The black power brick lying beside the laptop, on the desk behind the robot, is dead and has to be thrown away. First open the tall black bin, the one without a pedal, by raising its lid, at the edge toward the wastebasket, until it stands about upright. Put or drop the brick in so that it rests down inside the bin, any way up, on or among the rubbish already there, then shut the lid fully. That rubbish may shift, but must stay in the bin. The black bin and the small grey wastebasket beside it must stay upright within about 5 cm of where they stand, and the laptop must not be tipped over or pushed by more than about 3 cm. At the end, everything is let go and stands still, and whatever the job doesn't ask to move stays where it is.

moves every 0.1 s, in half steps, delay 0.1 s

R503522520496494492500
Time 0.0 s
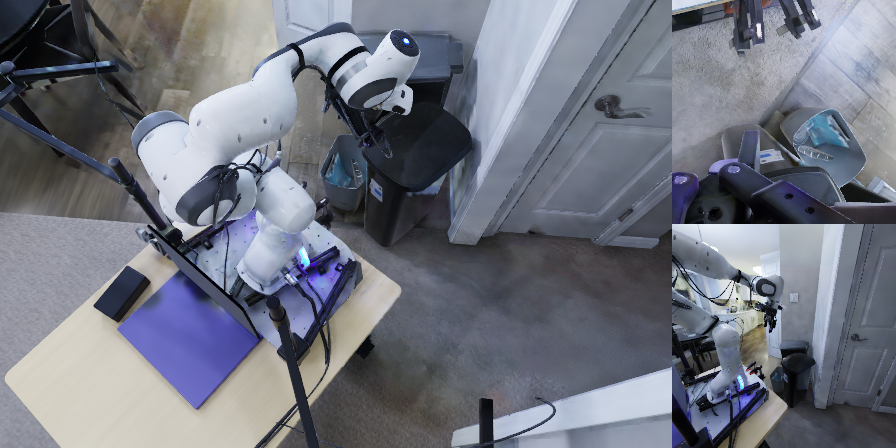C563 R512757444471595510446475580087e438675365

R506542542493490486500
R507556554491486482500
R507566562489484477500
R511572565487484475500
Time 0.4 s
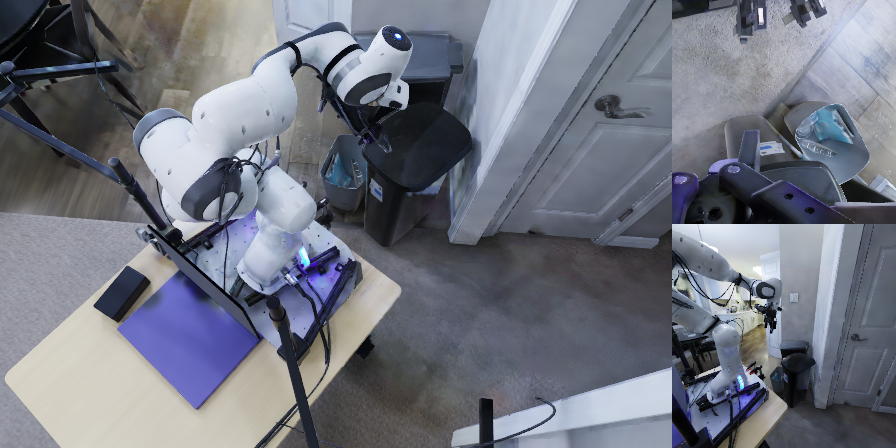C563 R512761449476597507441480578087e439674367

R513572565487484473500
R515572567487484473500
R515572569487484473500
R517572569487484473500
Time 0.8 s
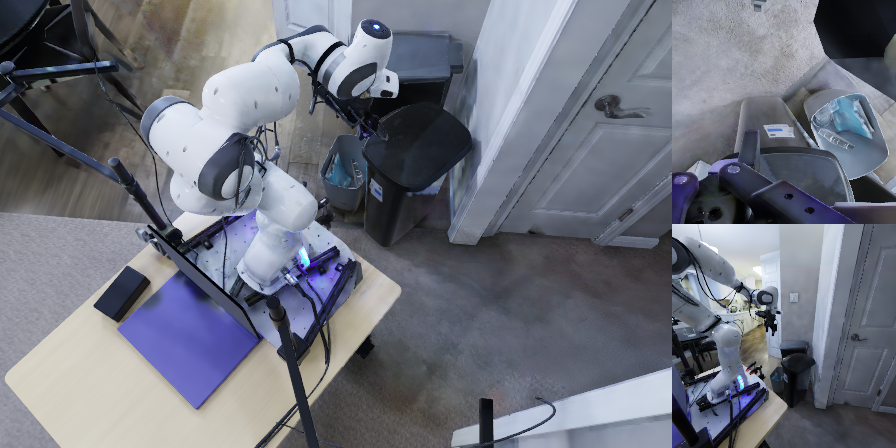C563 R513772459488599500432491573087e444670373

R517574571487484473500
R515574571487484473500
R514574573487484473500
R514574575487484473500
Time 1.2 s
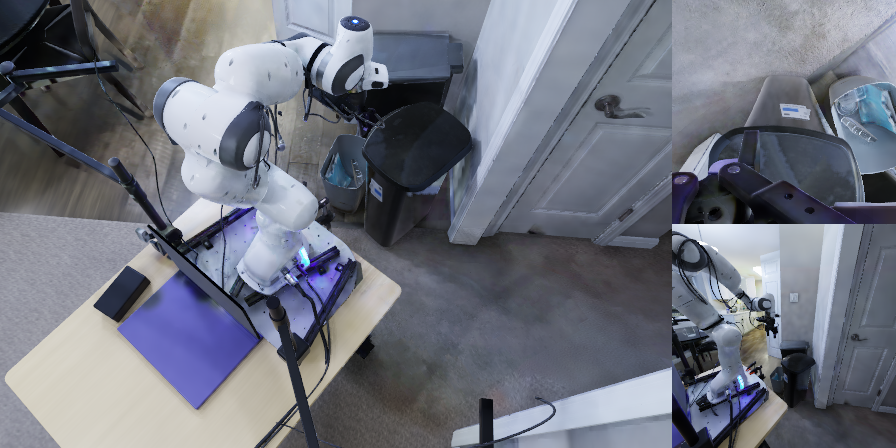C563 R514782468501600494426505567087e450667384

R514572577489484475500
R516570581489484475500
R518570583489484475500
R520570585489484475500
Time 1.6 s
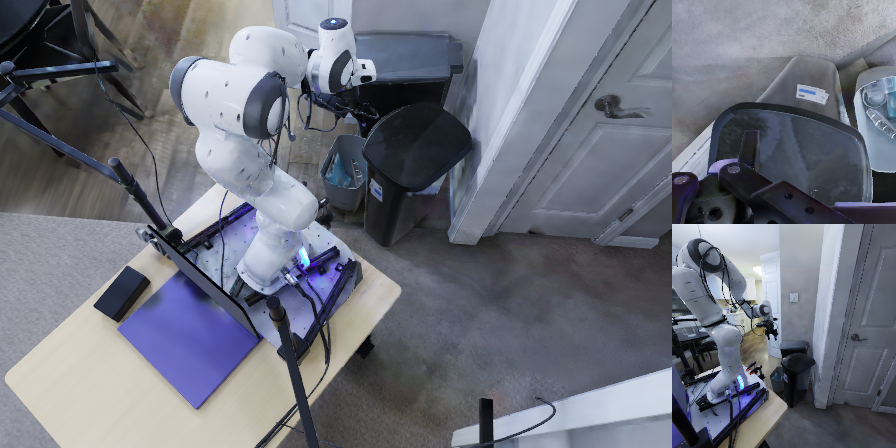C563 R515793478516598489422519559087e457665396

R520572585491484478500
R520574587491484478500
R520574589491486478500
R520576589491486478500
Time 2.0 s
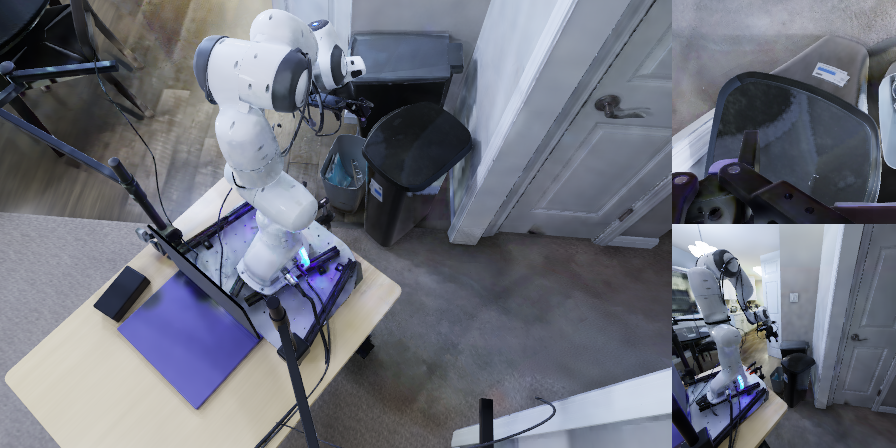C563 R517803487530594485420533550087e467666411

R518576591491486480500
R516576589489486477500
R516574587489486475500
R516572589489486473500
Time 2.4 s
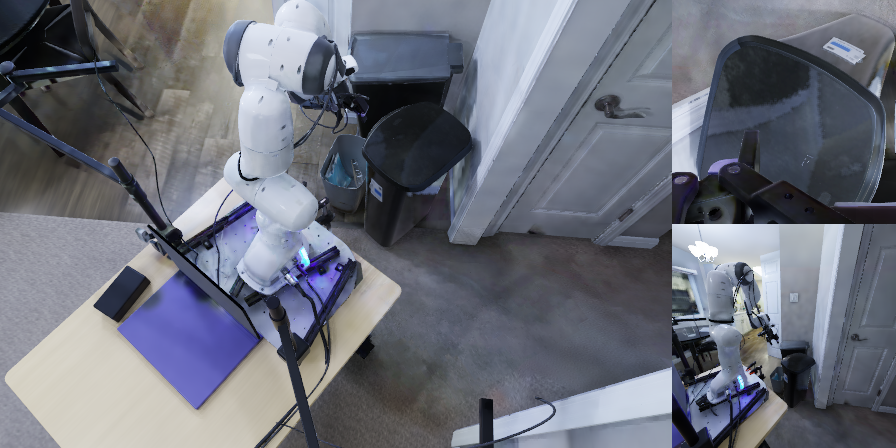C563 R518814498542590485420544541087e478672426

R516572587489486473500
R520572587487486473500
R522572585487486473500
R524574587489486471500
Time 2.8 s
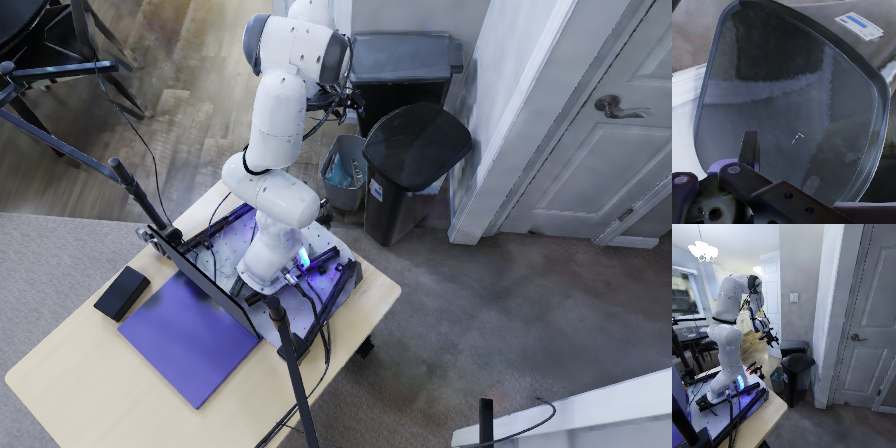C563 R519824509553583484423555532087e484681440

R524574587489486471500
R522574587489486471500
R522572587489484469500
R522568583491486472500
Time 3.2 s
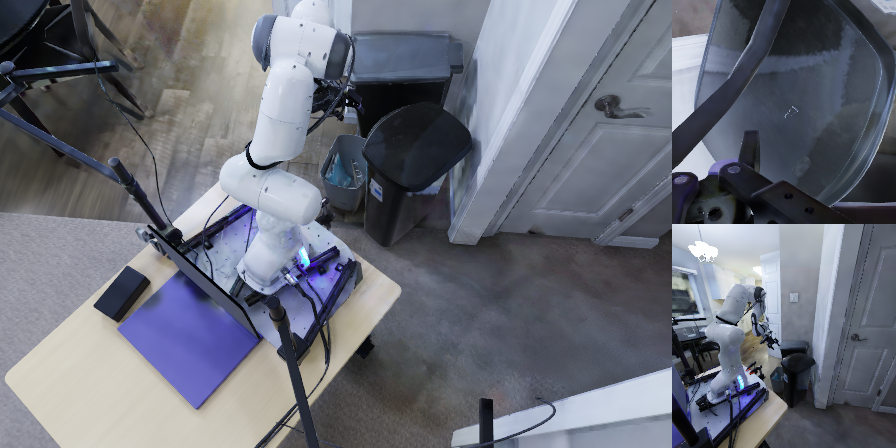C563 R520834519564575484428566522087e485693454

R519552567493490478500
R519542559495492480500
R519532553495492482500
R520526549497492482500
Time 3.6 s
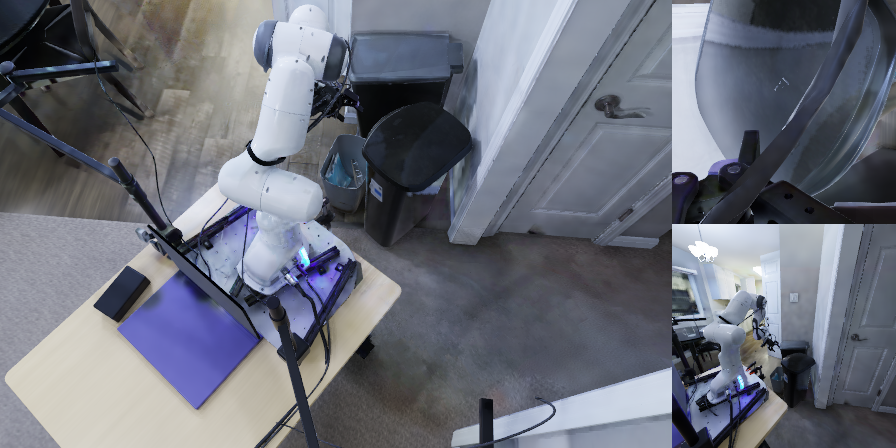C563 R521843527572568486433573515087e483705463

R516522543497492484500
R514518537497494486500
R512514533497496488500
R513510531497496488500
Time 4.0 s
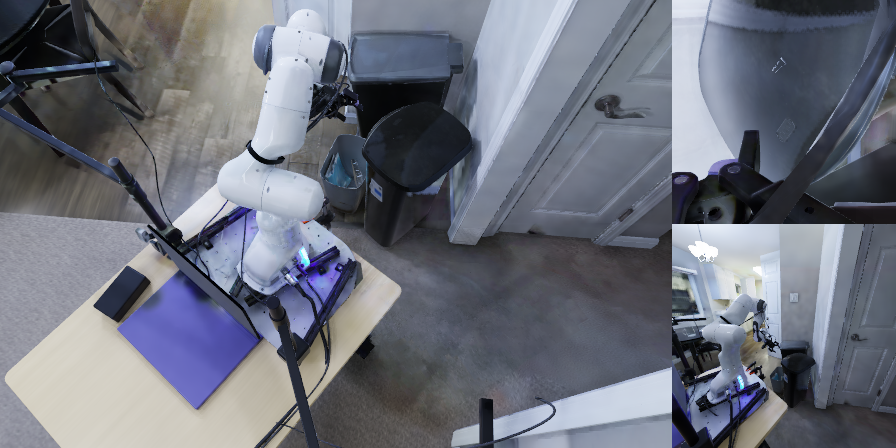C563 R522848532576564487437577511087e482711467

R513508529497496488500
R513508527496494490500
R513506525496494490500
R511502521496496492500
